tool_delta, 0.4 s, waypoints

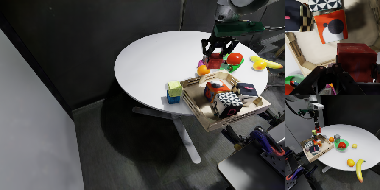R 287 350 536, 1 100 -1, -100 1 7, 46. Camera 546, -6 71 70, 100 8 0

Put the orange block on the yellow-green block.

R554647505499499481460
